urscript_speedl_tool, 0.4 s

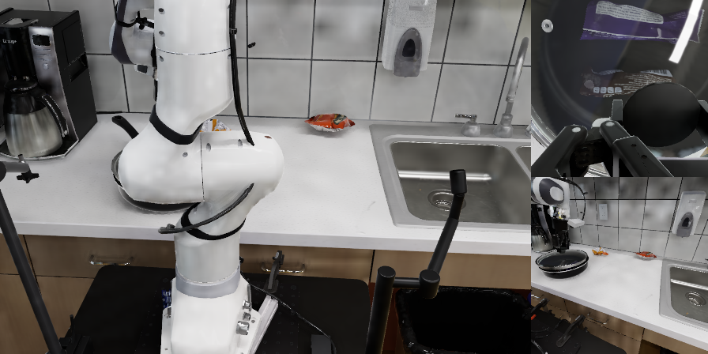R -246 629 1181, -15 99 -8, 30 -3 -95, 59. Camera 950, 0 52 85, 100 -1 0

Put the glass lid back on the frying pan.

speedl(in_tool([0.000, 0.001, 0.001, 0.01, 0.02, -0.01]), a=5)
rq_move(201)
